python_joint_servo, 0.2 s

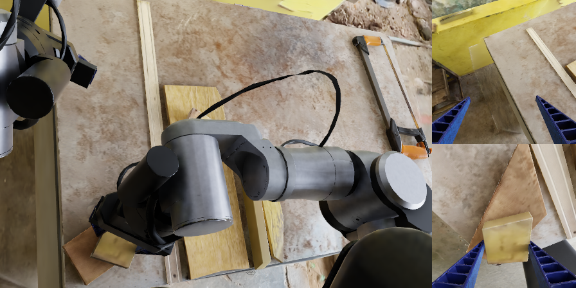R joints -97 -16 74 -102 -91 84 28, 175 94 38, -9 1 -100, -18 -98 0, 66. L joints -27 115 -27 -140 53 42 18, 408 303 157, 71 -6 -71, -8 -100 -1, 103. Camera 70 238 706, 42 -36 -83, 16 -88 46
right.servo_j([-1.688, -0.271, 1.291, -1.779, -1.595, 1.467, 0.490])
right.gripper.move(0.066)
left.servo_j([-0.473, 1.999, -0.470, -2.443, 0.933, 0.735, 0.310])
left.gripper.move(0.103)

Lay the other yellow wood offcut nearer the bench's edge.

right.servo_j([-1.711, -0.382, 1.224, -1.879, -1.657, 1.513, 0.459])
right.gripper.move(0.024)
